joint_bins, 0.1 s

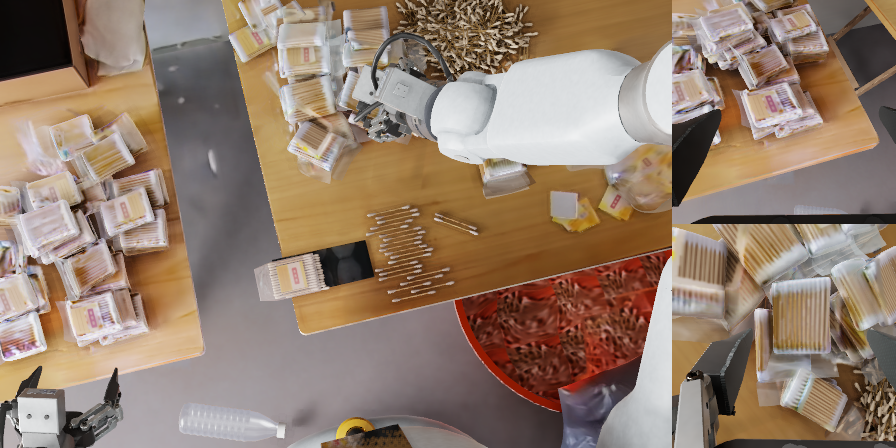R joints -126 -68 52 98 103 -4 11, 592 -134 134, 53 22 -82, 74 -58 32, 75. L joints 121 -68 -70 -136 -27 29 28, 292 337 175, 77 -21 -60, -25 -97 1, 98. Camera 110 38 1265, 26 -6 -96, -23 -97 0

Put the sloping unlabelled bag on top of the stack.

126 129 131 127 126 127 129 195 128 128 128 128 128 128 128 255
